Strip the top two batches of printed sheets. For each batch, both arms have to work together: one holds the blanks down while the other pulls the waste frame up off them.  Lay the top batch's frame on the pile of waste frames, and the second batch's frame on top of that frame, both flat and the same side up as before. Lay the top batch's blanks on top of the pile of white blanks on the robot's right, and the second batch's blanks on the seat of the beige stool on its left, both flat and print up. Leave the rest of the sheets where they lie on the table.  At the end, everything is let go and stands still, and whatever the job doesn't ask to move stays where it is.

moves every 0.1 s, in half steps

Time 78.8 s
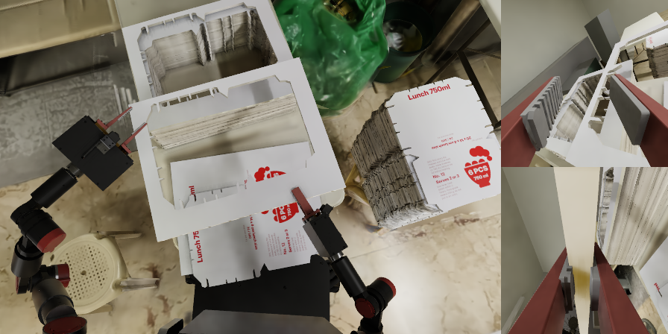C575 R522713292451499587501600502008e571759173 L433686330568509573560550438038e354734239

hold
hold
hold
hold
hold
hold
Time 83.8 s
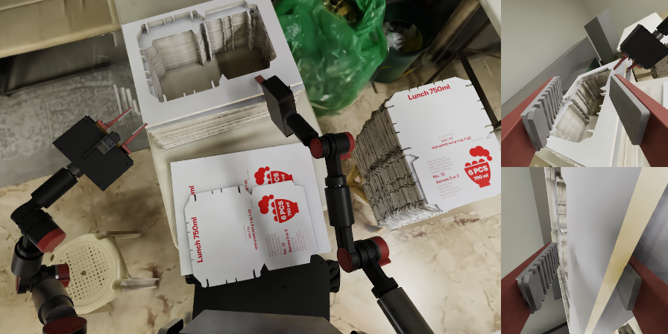C575 R502732373456546577523589460039e558726252 L433686330568509573560550437038e354734239

R503500492484498487500
R511498480
R514502477
R513506475
R513502475
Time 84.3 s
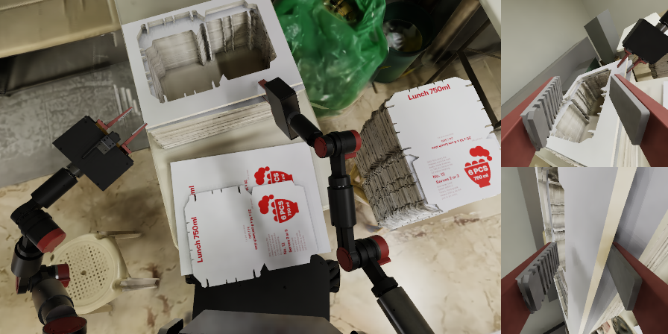C575 R505731369457550575525586456039e557725252 L433686330568509573560550437038e354734239

R513504475
R513504475
R507506483
R516488473511498504500
R526472454522498510500
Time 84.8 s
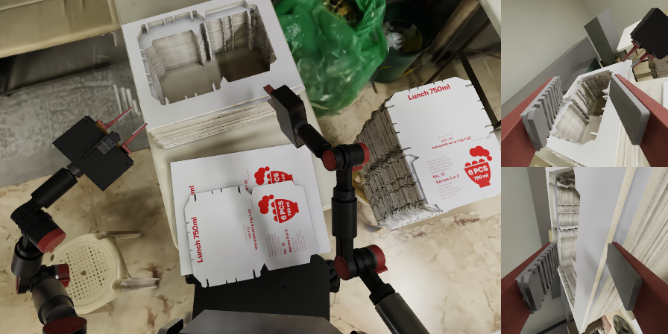C575 R509727362455543578522590463039e557733245 L433686330568509573560550437038e354734239

R530464445526500515500
R533462443528500518500
R534462442530500516500
R534462442530500516500
R531462441530500516500
